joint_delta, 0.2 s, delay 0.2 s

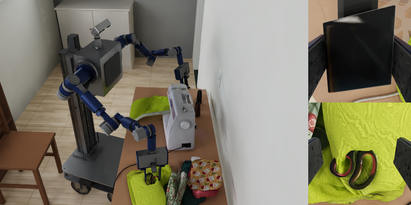R joints -38 81 124 -61 -24 105 21, 554 -522 144, 3 -5 -100, -85 -53 0, 66. L joints -110 -53 110 -112 -41 100 -18, 464 472 115, 23 -5 -97, -22 -97 0, 52. Camera 907 -1476 1309, -28 78 -56, 94 34 0

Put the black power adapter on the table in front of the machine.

R493503499491501501497501 L535505512395490538484479
